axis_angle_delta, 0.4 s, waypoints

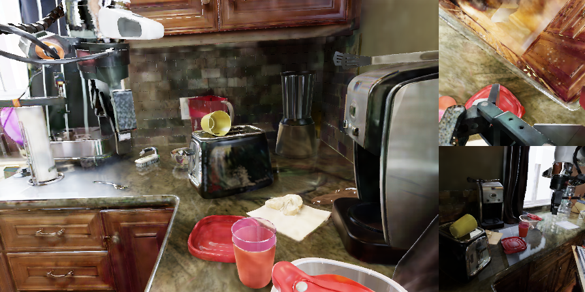R 314 78 256, 0 17 -99, -8 98 17, 88. Camera 231 -399 365, 51 82 -27, 84 -54 -5

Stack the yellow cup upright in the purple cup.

position: 4.6 1.9 0.8; rotation: 0.32 0.45 -0.83 11.7
